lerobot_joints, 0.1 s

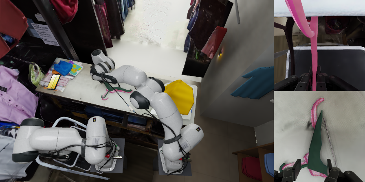R joints 38 54 12 -62 -11 114 5, 546 303 93, 0 0 -100, 69 -72 0, 56. L joints 98 61 -10 -131 -4 209 25, 44 725 -208, 10 31 -95, 96 -29 1, 9. Camera -171 -3 1184, 50 3 -87, 3 -100 -1
{"right_j1.pos": 37.7, "right_j2.pos": 53.9, "right_j3.pos": 12.3, "right_j4.pos": -62.1, "right_j5.pos": -10.5, "right_j6.pos": 114.0, "right_j7.pos": 5.0, "right_grip.pos": 63, "left_j1.pos": 98.2, "left_j2.pos": 61.4, "left_j3.pos": -10.0, "left_j4.pos": -131.3, "left_j5.pos": -4.4, "left_j6.pos": 209.3, "left_j7.pos": 25.1, "left_grip.pos": 10}

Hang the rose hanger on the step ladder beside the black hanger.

{"right_j1.pos": 38.1, "right_j2.pos": 56.9, "right_j3.pos": 11.9, "right_j4.pos": -61.2, "right_j5.pos": -11.0, "right_j6.pos": 116.2, "right_j7.pos": 5.3, "right_grip.pos": 64, "left_j1.pos": 95.0, "left_j2.pos": 63.1, "left_j3.pos": -8.9, "left_j4.pos": -125.9, "left_j5.pos": -6.9, "left_j6.pos": 205.4, "left_j7.pos": 24.1, "left_grip.pos": 0}
